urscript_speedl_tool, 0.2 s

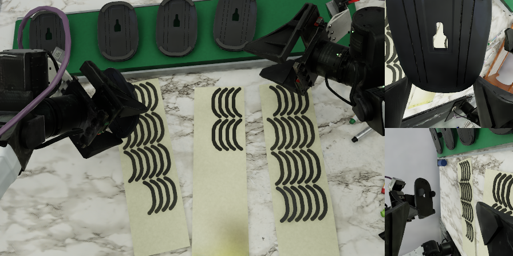R 57 697 416, -79 27 56, 32 95 -1, 87. L -180 701 307, 49 74 46, 64 -67 39, 79. Camera 852, -9 92 38, 100 9 0

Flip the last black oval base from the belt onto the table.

speedl(in_tool([0.024, 0.067, -0.041, -0.38, -0.23, -0.25]), a=5) # right
rq_move(0) # right
speedl(in_tool([0.028, -0.094, -0.015, 0.65, 0.28, -0.06]), a=5) # left
rq_move(78) # left
